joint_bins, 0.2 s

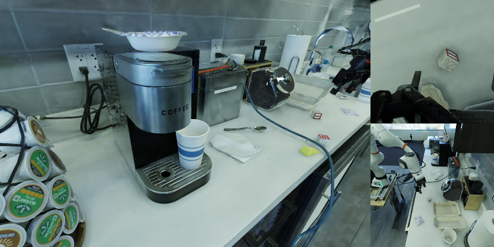R joints -13 10 -17 -118 10 140 -19, 556 -300 141, 20 -4 -98, 31 95 2, 83. Camera 334 633 387, 72 -50 -49, -56 -83 1

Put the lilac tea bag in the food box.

122 145 118 143 132 125 156 239
